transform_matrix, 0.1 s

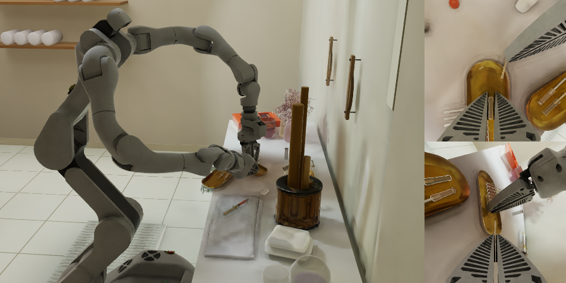R 543 76 41, 41 78 -47, 53 22 82, 2. L 523 167 21, 6 -8 -100, -80 -60 0, 12. Camera 552 -1767 836, -10 93 -34, 99 10 0
right matrix: -0.745 0.528 0.407 0.543 0.583 0.219 0.783 0.076 0.324 0.820 -0.471 0.041; gripper: 0.002
left matrix: 0.593 -0.803 0.060 0.523 -0.799 -0.596 -0.079 0.167 0.099 -0.001 -0.995 0.021; gripper: 0.012

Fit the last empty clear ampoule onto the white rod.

right matrix: -0.744 0.528 0.409 0.543 0.584 0.218 0.782 0.076 0.324 0.821 -0.471 0.041; gripper: 0.000
left matrix: 0.591 -0.804 0.064 0.525 -0.801 -0.594 -0.078 0.168 0.101 -0.006 -0.995 0.018
